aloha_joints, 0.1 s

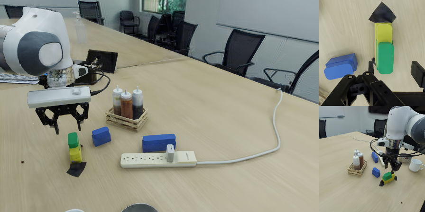R joints -6 25 32 -124 -19 142 -30, 500 244 118, -4 0 -100, -92 38 4, 60. Camera 371 -262 502, 63 57 -53, 70 -71 6
[-0.110, 0.432, 0.552, -2.159, -0.336, 2.479, -0.526, 0.68]

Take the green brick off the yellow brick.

[-0.108, 0.424, 0.548, -2.170, -0.361, 2.513, -0.532, 0.68]
